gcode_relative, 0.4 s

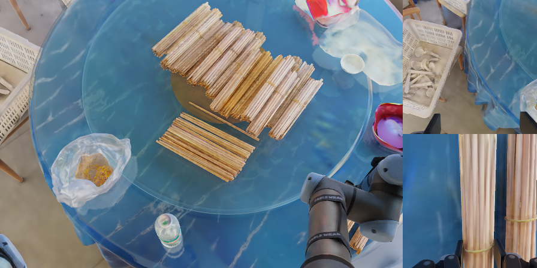R 466 -630 17, 1 -4 -100, -45 -89 4, 38. L 374 455 405, 49 3 -87, 0 -100 -3, 88. Camera 61 -241 1223, 41 8 -91, 19 -98 0

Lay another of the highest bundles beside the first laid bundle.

T1 G91 G1 X0.0 Y0.0 Z0.0 A0.0 B0.0 C0.0 S0.2
T2 G91 G1 X0.0 Y0.0 Z0.0 A0.0 B0.0 C0.0 S87.6
